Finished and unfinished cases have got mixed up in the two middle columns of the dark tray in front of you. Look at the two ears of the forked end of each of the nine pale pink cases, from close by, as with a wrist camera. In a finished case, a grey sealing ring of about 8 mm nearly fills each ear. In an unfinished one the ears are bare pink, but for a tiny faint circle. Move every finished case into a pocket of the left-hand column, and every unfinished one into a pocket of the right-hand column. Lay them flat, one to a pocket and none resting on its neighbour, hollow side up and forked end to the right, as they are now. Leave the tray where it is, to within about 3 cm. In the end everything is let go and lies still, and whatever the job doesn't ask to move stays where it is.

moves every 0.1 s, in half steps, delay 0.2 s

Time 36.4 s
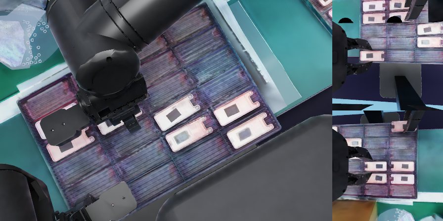C582 R474679275499600500451499587049e530575309 L461680219500600501549501413043e398575196

R491508496
R497506497
R500504498
hold
hold
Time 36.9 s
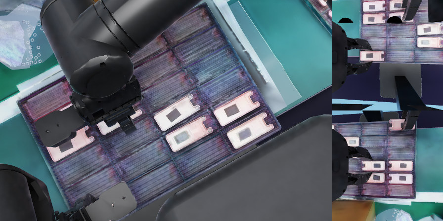C582 R472680275499600500451499587049e528576308 L461679219500600501549501413043e398574196

hold
R502512498500498498500 L500508500
R502522498 L500518500
R503518497 L499518496498502500506
R502512498 L499512496
R500506498500500500484 L500508498500500500514
R500504498500500500484 L498506500500498500507
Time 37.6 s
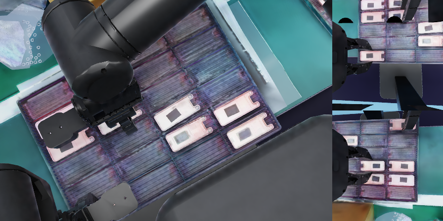C582 R472683275500600500450500587049e528578307 L461682219500600501548501412043e398576197

R498500498500500500488 L500500500
R500498498500500500491 L500496500
R505488503500500500491 L504488507
R512480508500500500491 L509480514
R529474520 L523478532
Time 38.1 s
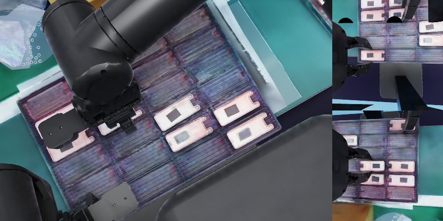C582 R472683274501600500450500587043e528578308 L462682219500600500549500413051e398575199

R545474529 L537480547
R553480535 L543486554
R552484534 L545490554
R555488535 L546492551
R555490535 L547494553
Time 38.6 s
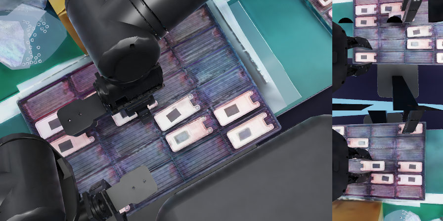C582 R483678280501600500450500587043e538575314 L470677227500600500549501413051e403570216

R556492533 L548496553
R556494533 L548498553
R559494534 L548498551e541508556
R559496534e567480514 L548498551e540510553
R558498532e566478512 L550500550
